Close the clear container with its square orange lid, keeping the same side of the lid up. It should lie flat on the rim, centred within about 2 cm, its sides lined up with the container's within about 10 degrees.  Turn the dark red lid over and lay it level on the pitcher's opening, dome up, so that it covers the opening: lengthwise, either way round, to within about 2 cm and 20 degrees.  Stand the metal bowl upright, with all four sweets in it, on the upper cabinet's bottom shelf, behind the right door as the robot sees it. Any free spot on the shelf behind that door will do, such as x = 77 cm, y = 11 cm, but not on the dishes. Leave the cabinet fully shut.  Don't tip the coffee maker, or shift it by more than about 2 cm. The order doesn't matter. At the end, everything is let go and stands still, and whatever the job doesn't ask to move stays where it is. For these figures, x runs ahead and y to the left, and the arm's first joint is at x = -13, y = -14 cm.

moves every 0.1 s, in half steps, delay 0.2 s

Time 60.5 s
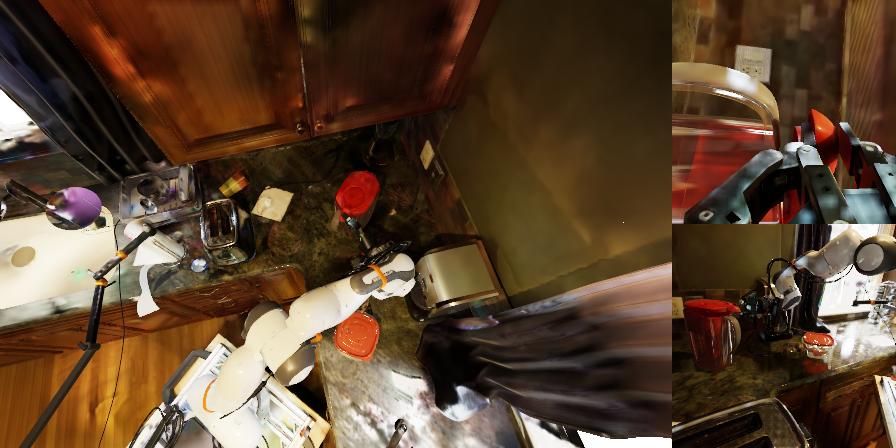C566 R504760376438493578494401486021e460709263

R501526504
R503526503
R503524503
R503518503
R503514503
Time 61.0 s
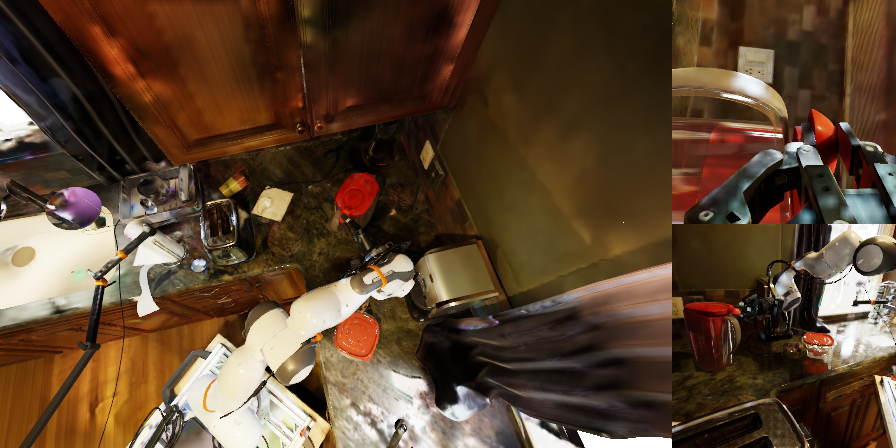C566 R504762376438493578495401487021e460709263

R503510503505502497490
R503510503505502497490
R503510503505502497490
R503510503
R503508503
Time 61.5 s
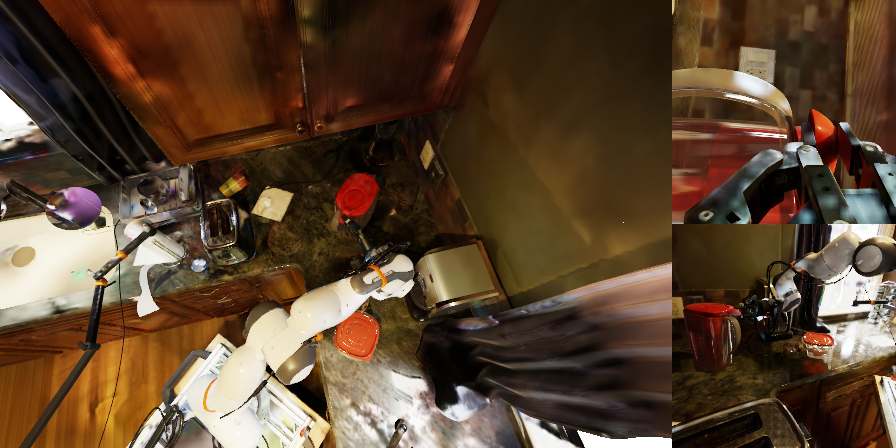C566 R504763376438493578495401486021e461710263

R503504503
R503502503
R503502503
R503502503
R503502503
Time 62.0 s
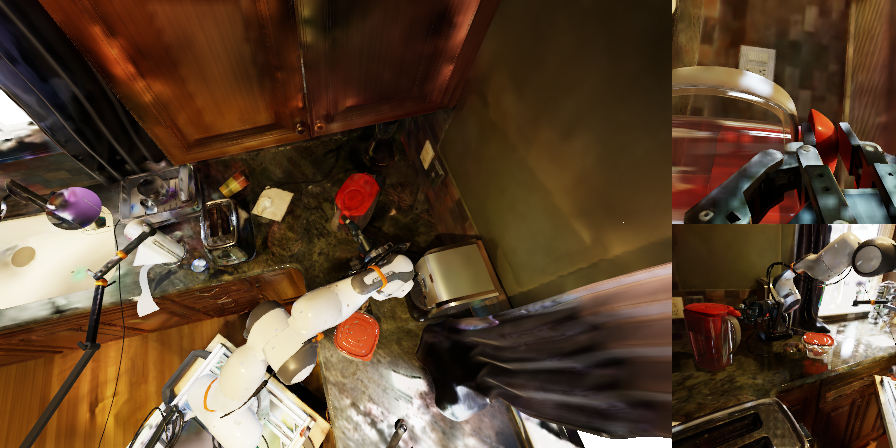C566 R504763376438492578493401485021e461710263

R503502503
hold
hold
hold
R502502501498500501529
R502502501498500501529
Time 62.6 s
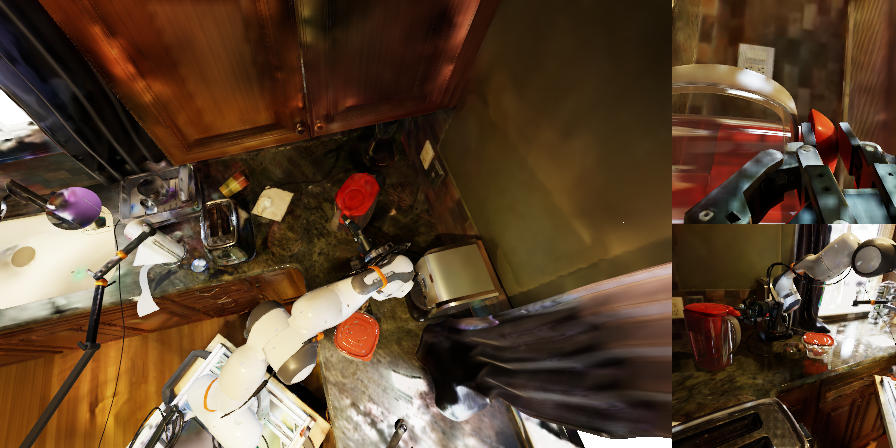C566 R504763376438491578494401484021e461710263

R502502501498500501529
R500498500500500500521
R500494500500500500513
R500492500500500500505
R500494500
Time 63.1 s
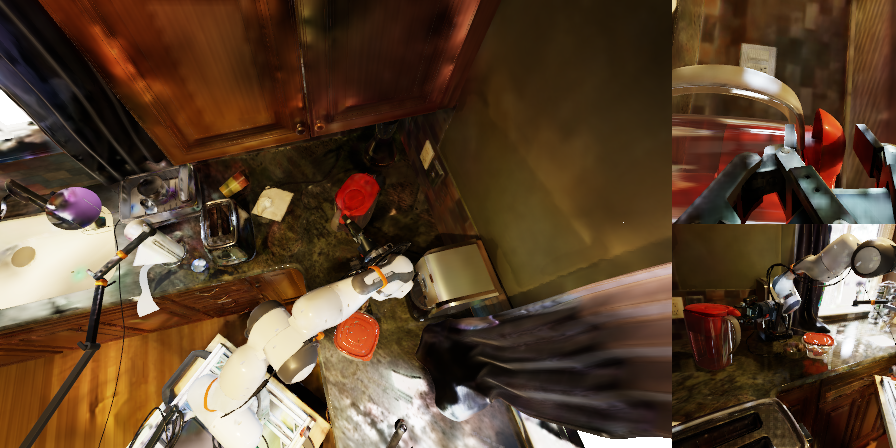C566 R504765376438492578494401485047e461711264

R500494500
R500496500
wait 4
R499502498
R499508498
R499508498
R499508498
R499508498
R499508498
R499508498
R499506498
R499504498
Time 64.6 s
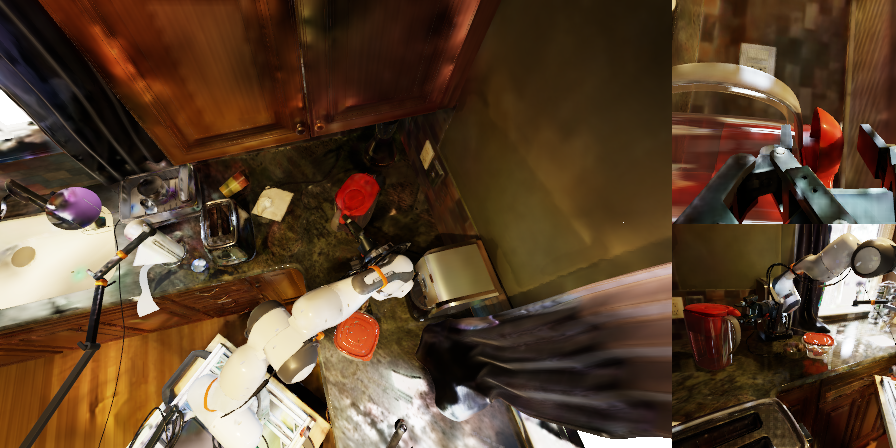C566 R504764377438492578494401485049e461711264

hold
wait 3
R502498493
R503500487500502500500
R507500471500508500500
R509500456499512498500
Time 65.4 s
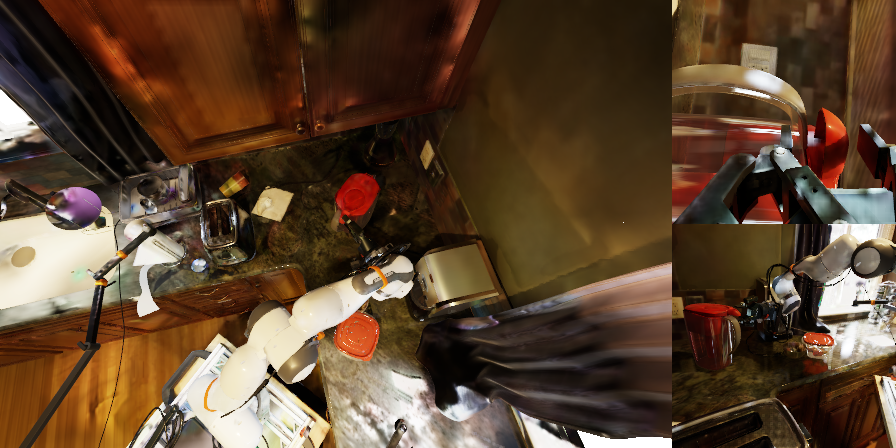C566 R504765376438492578494401485049e461711263

R508480444501516498507
R505456441501518498507
R496416445500520500505
R486384454500522500500
R472358466498524501500
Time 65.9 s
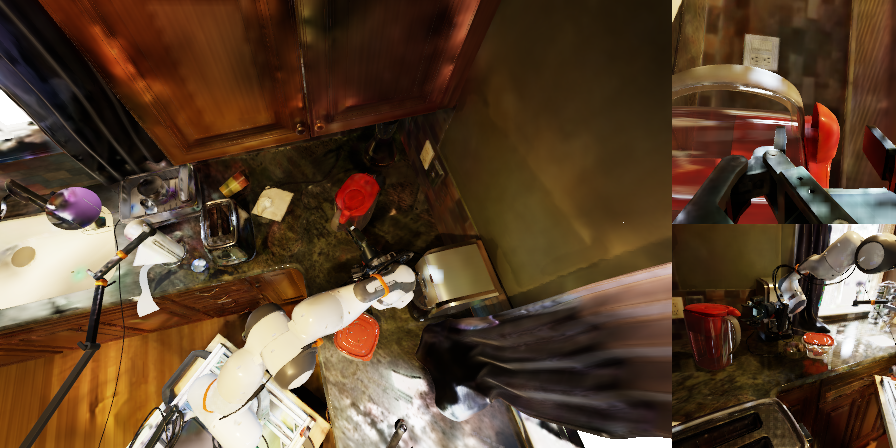C566 R508765369444492582494401487057e460706259

R462344475495526503500
R451342486493526506500
R443344495494526508500
R438350502494526508500
R438354508494526508500
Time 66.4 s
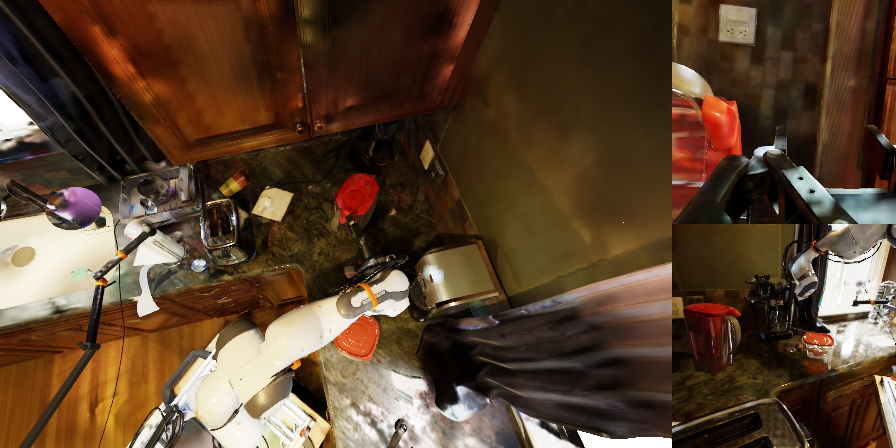C566 R506740366456493590492401489056e447691247

R439360518494526508500
R438362525494524508500
R439368537494524508500
R442372546494524508500
R448380561496524507500
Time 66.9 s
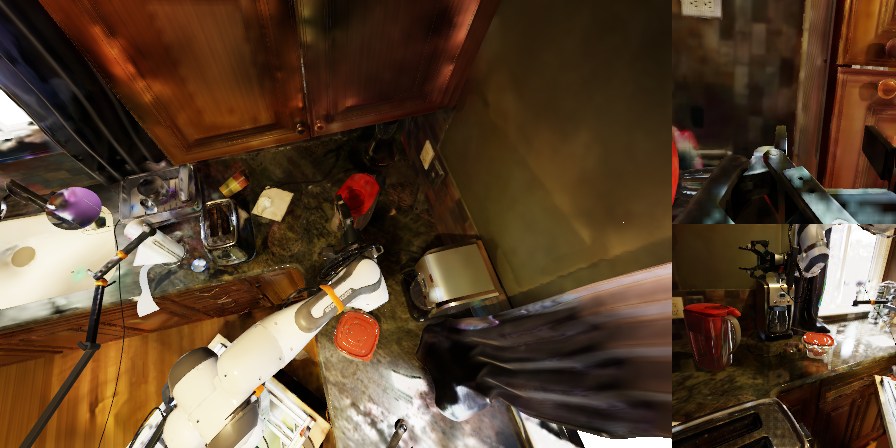C566 R498713371472496596494400494056e431681232

R454382574496524507500
R463392595496522507500
R469400610496522507500
R481422607497518505500
R493446597499512502500
